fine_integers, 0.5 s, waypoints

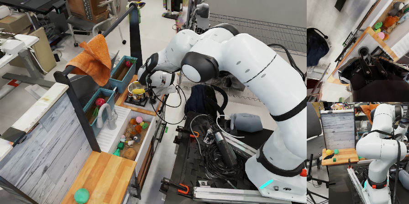R 598 -363 48, 20 -2 -98, 73 67 14, 26. Camera 279 460 926, 25 -65 -72, -93 -36 0
59829,-36287,4786,11950,26980,984,2589

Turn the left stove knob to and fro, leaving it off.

59626,-35993,4138,11963,27034,978,1709
